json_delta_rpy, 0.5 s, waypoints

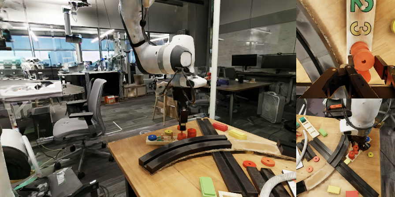R 579 111 74, 0 0 -100, 71 71 0, 36. Camera 83 -277 338, 62 75 -23, 77 -64 -3

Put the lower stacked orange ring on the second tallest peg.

{"arm": {"position": {"x": 0.5, "y": -0.2, "z": -5.8}, "rotation": {"roll": 0.1, "pitch": 0.0, "yaw": 0.0}, "grip": 0.31}}
